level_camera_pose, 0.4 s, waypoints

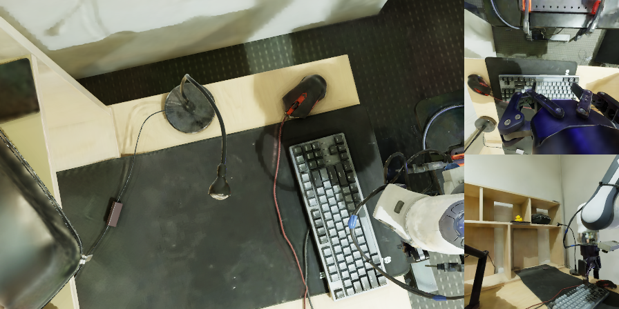R 321 1083 -7, 0 100 0, 27 0 -96, 87. Camera 1231, -1 99 12, 100 1 0
R580771248500600500527500404087

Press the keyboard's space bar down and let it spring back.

R579771248500600500527500404088
